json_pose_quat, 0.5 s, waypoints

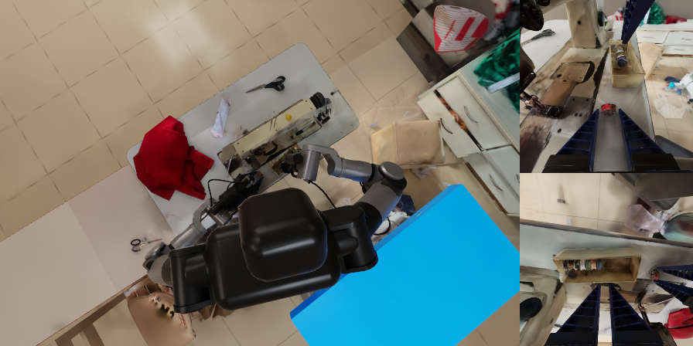R 282 -157 81, 15 9 -99, -51 86 0, 15. L 250 -28 19, 45 -77 -45, -87 -50 0, 35. Camera 145 2 1131, 10 -3 -99, -22 -98 1
{"right": {"position": [0.282, -0.157, 0.081], "rotation": [0.082, -0.261, 0.962, 0.023], "gripper": 0.015}, "left": {"position": [0.250, -0.028, 0.019], "rotation": [0.263, 0.738, -0.424, 0.454], "gripper": 0.035}}

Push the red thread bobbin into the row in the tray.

{"right": {"rotation": [0.083, -0.260, 0.962, 0.023], "gripper": 0.016}, "left": {"position": [0.240, 0.030, 0.066], "rotation": [0.264, 0.735, -0.425, 0.458]}}
